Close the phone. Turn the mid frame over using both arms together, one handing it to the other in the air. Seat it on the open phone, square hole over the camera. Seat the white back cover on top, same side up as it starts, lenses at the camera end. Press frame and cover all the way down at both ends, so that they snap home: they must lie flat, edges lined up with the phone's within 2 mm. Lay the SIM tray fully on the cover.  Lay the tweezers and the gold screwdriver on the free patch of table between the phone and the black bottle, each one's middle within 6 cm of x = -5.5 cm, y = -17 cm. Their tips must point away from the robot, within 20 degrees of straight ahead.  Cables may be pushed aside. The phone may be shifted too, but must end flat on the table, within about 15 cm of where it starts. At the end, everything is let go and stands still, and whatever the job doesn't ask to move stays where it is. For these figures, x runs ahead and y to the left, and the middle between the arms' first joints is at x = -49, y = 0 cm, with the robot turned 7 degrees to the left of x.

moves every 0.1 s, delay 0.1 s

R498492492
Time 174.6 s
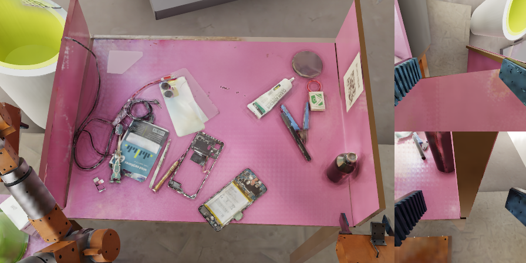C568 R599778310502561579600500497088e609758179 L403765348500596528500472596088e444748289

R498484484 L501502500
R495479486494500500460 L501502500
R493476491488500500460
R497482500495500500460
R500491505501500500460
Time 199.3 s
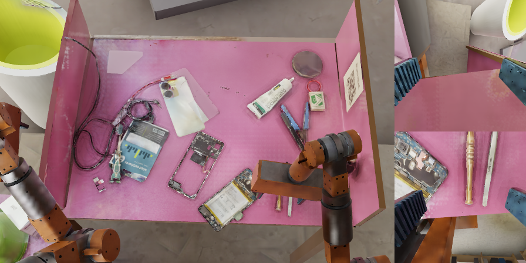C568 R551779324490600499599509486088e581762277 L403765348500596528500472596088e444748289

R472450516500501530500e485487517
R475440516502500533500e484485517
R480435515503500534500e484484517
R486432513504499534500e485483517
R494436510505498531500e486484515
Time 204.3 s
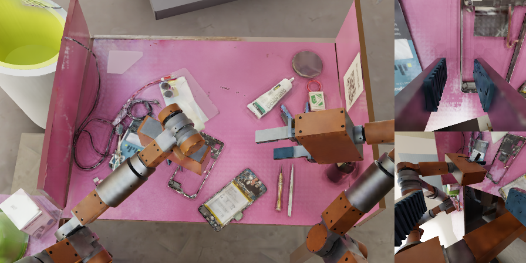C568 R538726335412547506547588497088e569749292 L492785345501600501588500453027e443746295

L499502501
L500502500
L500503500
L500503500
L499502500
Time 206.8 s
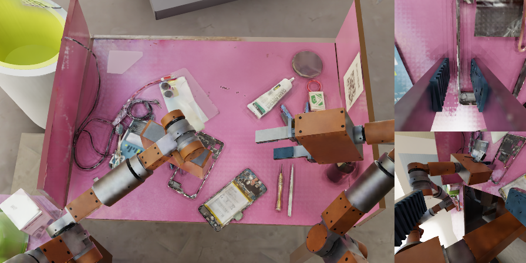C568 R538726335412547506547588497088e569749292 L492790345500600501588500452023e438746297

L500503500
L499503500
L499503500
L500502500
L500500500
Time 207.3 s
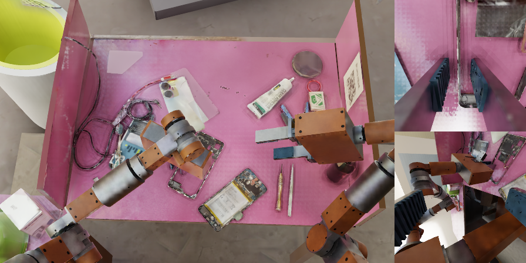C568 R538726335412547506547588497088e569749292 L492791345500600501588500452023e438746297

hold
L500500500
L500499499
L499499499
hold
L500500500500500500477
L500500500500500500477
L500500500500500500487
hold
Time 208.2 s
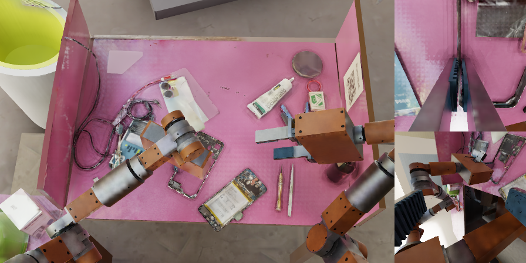C568 R538726335412547506547588497088e569749292 L492791345500600501588500453003e438746297

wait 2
L500490500
L500480500
L501477500
L501476501
L501477501
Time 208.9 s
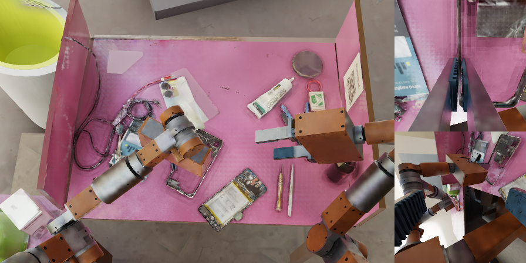C568 R538726335412547506547588497088e569749292 L491784345499600500588501453003e439744298

L501477501
L501486500
L501496501
hold
hold
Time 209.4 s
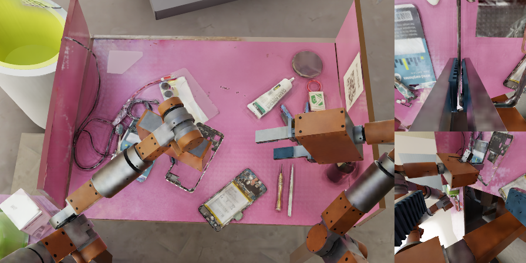C568 R538726335412547506547588497088e569749292 L492776345500600501588501452003e441741300

hold
L504500497499500497497e500502498
L514498490496499491497e500506495
L526494481492498482497e501510490
L535486475488496474497e501514485
L539475472486494469497e502517481
L537462473486493464498e502519477
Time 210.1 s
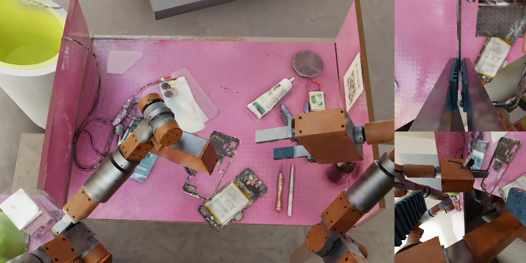C568 R538726335412547506547588497088e569749292 L504771336531594487585466459003e441746295

L530449477486491462498e502520473
L519440483486490461498e503519472
L505435489488489462498e503518471
L491434493490489465498e503517471
L480439495492489468498e504514472
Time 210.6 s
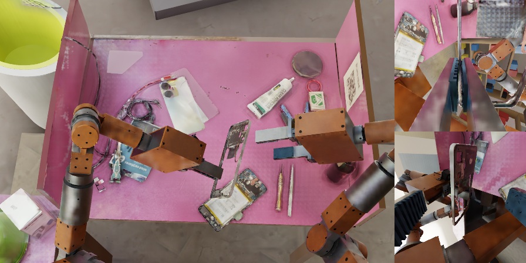C568 R538726335412547506547588497088e569749292 L515740325587544479542410487003e442756281

L473446497494490472498e504512474
L473459497495492479498e503509479
L477471497497493485498e502507484
L486484498499496491498e501504490
L495495499499499497497e501501497
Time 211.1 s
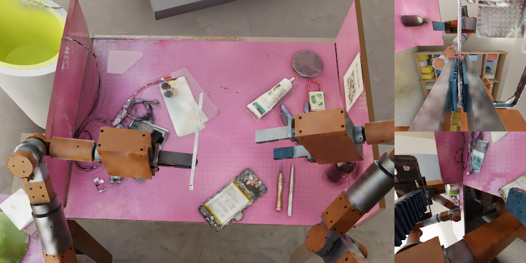C568 R538726335412547506547588497088e569749292 L503716323600502491502400499003e443761270

hold
hold
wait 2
R490495502501500504500e492500497
R467482508502500514500e475499490
R446468513502499525500e457497483
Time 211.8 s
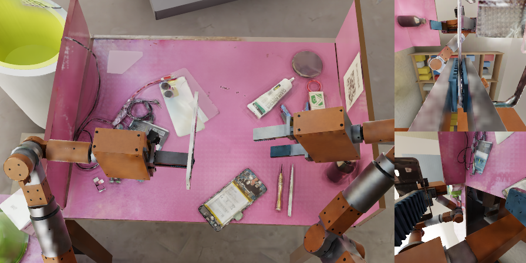C568 R534723336409542507542591498088e565748291 L502715323600500492500400499003e443761269

R439459514502500530500e449494478
R448461512500501527500e453492477
R468475507499501517500e470493485
R488491501499500507500e488498493
R498498500
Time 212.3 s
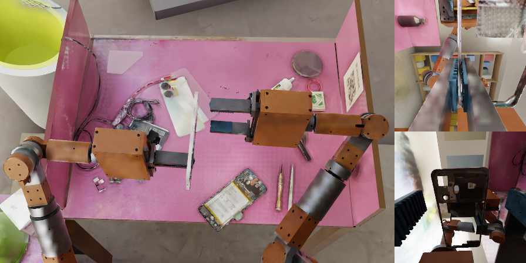C568 R510706342400501508501600500088e545746282 L502715323600500492500400499003e443761269

hold
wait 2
R492500500e495500496
R476499499502501501500e486499489
R474498497e484498488
R487499497e492498494
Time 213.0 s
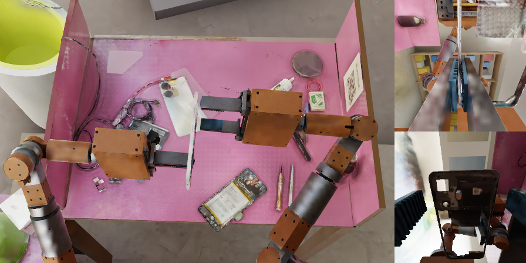C568 R504706343400499509499600501088e542745280 L502715323600500492500400499003e443761269

R497499499
hold
hold
hold
R500500500500500500460
R500500500500500500460
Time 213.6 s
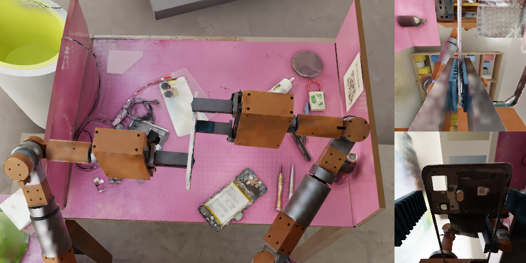C568 R502706342400499509499600501083e540745278 L502715323600500492500400499003e443761269

R500500500500500500460
R500499500500500500460
R500500500500500500460
R500500500500500500460
hold
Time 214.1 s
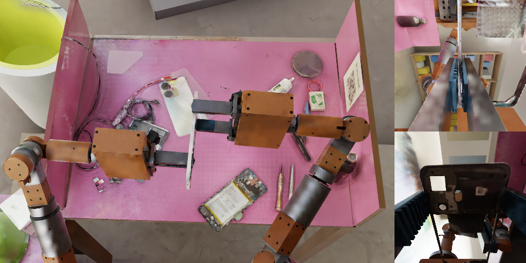C568 R502706342400499509499600501076e540745278 L502715323600500492500400499003e444761269

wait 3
L500500500500500500540
L500500500500500500540
L500500500500500500540
L500500500500500500527
L500500500500500500515
hold
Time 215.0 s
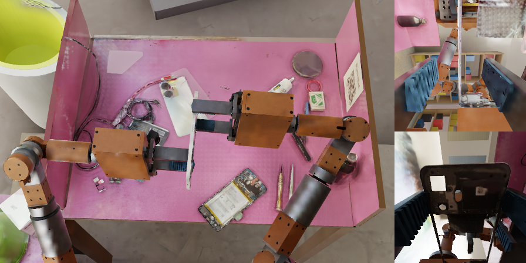C568 R502706342400499509499600501076e540745278 L502715323600500492500400499050e443761269

hold
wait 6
L495500501e497501501
L485500501e490502504
L484500501e489502504
L492500501e494501502
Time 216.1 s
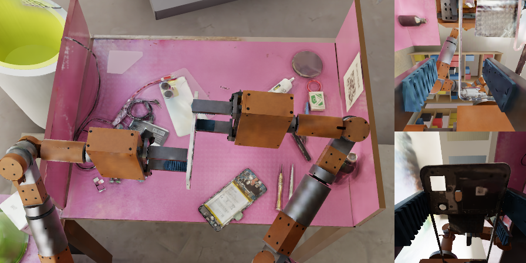C568 R502706342400499509499600501076e540745278 L499715324600500492500400500051e442762269

hold
hold
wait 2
L501504501501500501500e500500501
L503514504504500505500e499499503
L504526507508501511500e497498508
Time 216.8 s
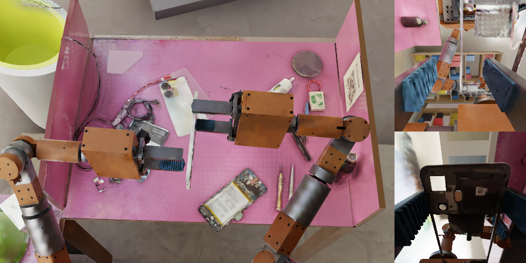C568 R502706342400499509499600501076e540745278 L497717324600502492501400498051e440762270

L504537510511502516500e496496512
L502546513513504520500e495495514
L497552514515506523500e494494517
L489556515517508526500e494493518
L480557515517511529500e493492519
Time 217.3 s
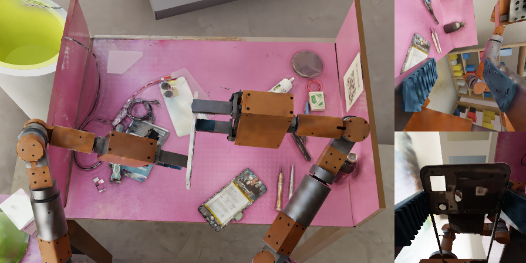C568 R502706342400499509499600501076e540745278 L497741331591540490536411472051e438759277

L471554515516513531500e493491520
L462549515515514531500e493490519
L456540514512515530500e493490518
L451530514510516530500e493489519
L449521513508516529500e494489517
